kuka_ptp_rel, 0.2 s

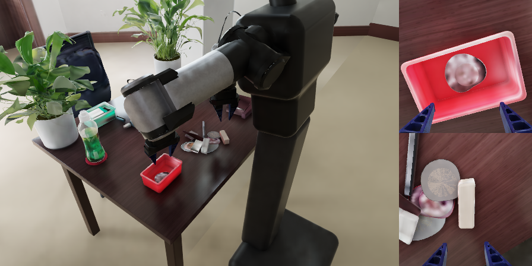R joints -45 -31 59 -121 -48 103 33, 207 -51 116, 1 0 -100, -62 -78 -1, 38. L joints -28 82 -52 -128 54 62 43, 261 291 111, 17 -4 -98, -25 -97 0, 67. Camera -315 841 843, 47 -63 -62, -81 -59 0

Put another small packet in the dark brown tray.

R: PTP_REL {A1 3.89, A2 1.03, A3 3.91, A4 8.49, A5 5.98, A6 -8.75, A7 -3.28}
R: GRIP(36.5)
L: GRIP(66.4)
